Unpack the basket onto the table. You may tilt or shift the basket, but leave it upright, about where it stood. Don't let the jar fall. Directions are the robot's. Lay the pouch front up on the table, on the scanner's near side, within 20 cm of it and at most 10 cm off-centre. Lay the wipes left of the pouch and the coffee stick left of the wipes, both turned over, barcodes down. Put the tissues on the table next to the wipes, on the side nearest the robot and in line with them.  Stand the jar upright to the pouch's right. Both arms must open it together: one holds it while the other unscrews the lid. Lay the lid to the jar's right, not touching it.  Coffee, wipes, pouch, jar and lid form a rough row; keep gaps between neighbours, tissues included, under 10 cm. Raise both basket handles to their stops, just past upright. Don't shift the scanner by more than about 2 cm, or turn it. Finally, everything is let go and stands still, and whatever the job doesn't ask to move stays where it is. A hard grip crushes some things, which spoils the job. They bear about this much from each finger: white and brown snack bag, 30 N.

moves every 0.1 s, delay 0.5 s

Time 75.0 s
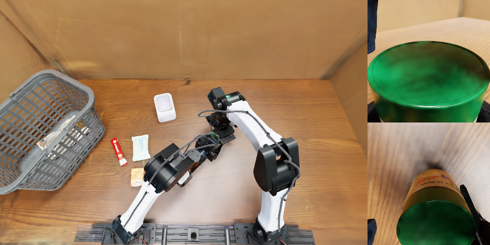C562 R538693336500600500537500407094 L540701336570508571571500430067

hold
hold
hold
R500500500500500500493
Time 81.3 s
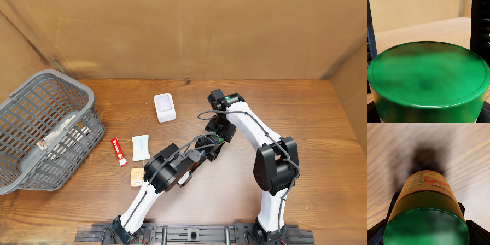C562 R539694335501600498584498446068 L540701336570508571572500430067

R499492501501495501490
R499493501501496501490
R499493501501496501490
R499493502501496501490
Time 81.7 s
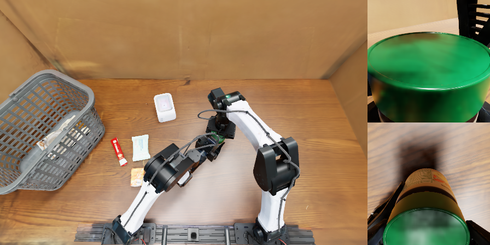C562 R539692335501600498595498470068 L540701336570508571571500430067

R499493502501496501490
R499494501501497501490
R499496501
R499497501
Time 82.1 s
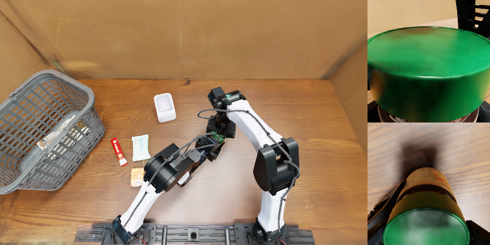C562 R539691335501600498596498472068 L540701336570508571571500430067

R499497501
R499497501
R499497501
R499497501
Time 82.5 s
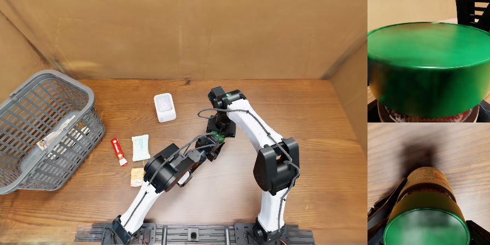C562 R539691335501600498597498475068 L540701336570508571571500430067

R499497501
R499497501
R499498501
hold
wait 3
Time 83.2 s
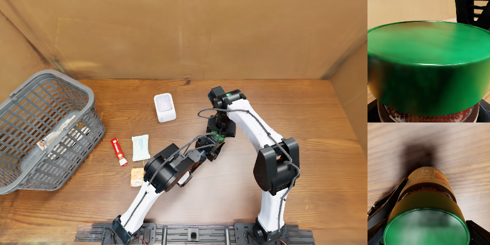C562 R539690335501600498597498476068 L540701336570508571571500430067

hold
R509492500500499499490
R517482501501496499490
R542482503501489499490
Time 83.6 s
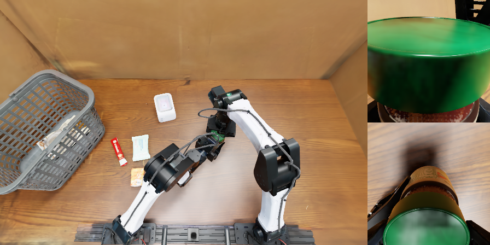C562 R538690335500600498597500476068 L540701336570508571571500430067

R563485505502483500490
R572505503501479500490 L501500500500500500530
R571526497498476499490 L501500501500500500530
R543552493496479498490 L501494501502500498519
R520568491495483498490 L501487502503500497500
R504562488494489498490 L499479499503500497500
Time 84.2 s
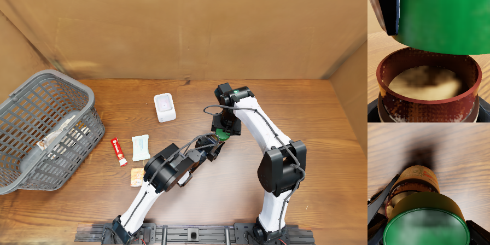C562 R546685335499600499598500479068 L540701336570508571571500430067

R501553486493493498490 L496471496503500497500
R500545487493496498490 L484450489502499497500
R500540488492497499490 L475428484502499497500
R500535488492497499490 L459419487502499497500
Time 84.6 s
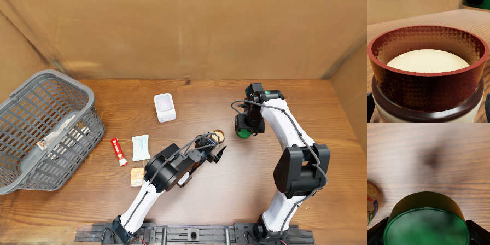C562 R567690338499600504600501493068 L540705336570512571571501430096

R500532488493497499490 L444423492500498497500
R500528487493498498490 L433437495497498499500
R501525487493498498490 L433442493497499500500
R501524488493498498490 L436442491498501499500
